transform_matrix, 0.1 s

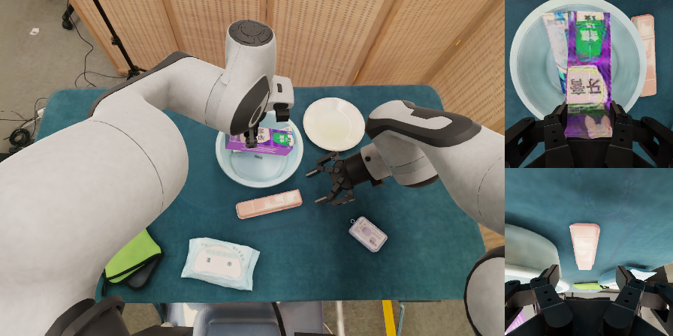R 479 -186 95, -22 74 -64, -96 -28 0, 68. L 583 -2 196, 0 2 -100, -99 -11 0, 45. Camera 226 -29 856, 37 2 -93, 5 -100 0
right matrix: 0.179 -0.959 -0.217 0.479 -0.617 -0.282 0.735 -0.186 -0.767 0.002 -0.642 0.095; gripper: 0.068
left matrix: 0.111 -0.994 -0.001 0.583 -0.994 -0.111 0.019 -0.002 -0.019 -0.001 -1.000 0.196; gripper: 0.045

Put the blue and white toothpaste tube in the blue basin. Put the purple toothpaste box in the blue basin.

right matrix: 0.179 -0.960 -0.217 0.479 -0.618 -0.281 0.734 -0.183 -0.766 0.003 -0.643 0.088
left matrix: 0.109 -0.994 -0.001 0.583 -0.994 -0.109 0.017 -0.002 -0.017 -0.001 -1.000 0.187; gripper: 0.006
